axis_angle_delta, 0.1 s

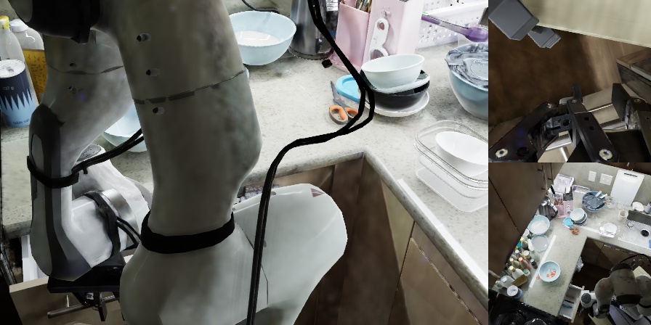R 189 269 -81, -12 -7 -99, -17 98 -4, 36. Camera -387 -75 784, 76 14 -63, 18 -98 0

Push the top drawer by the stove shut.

position: 0.1 0.2 -0.1; rotation: -0.52 -0.16 -0.84 0.6; gripper: 3.6
